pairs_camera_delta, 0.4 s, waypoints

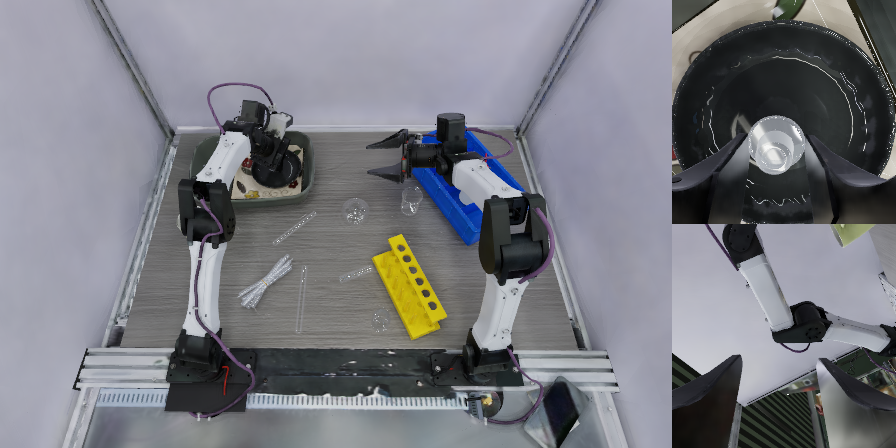R 87 -155 915, -96 -6 28, 7 90 43, 54. L -185 -180 1164, 29 3 96, 86 43 -28, 38. Camera 951, -2 -51 -86

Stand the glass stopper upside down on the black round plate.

R: grip=+1 | L: position x=-3 y=+14 z=+12 rotation rx=-1.8 ry=-0.9 rz=+0.6 grip=-38
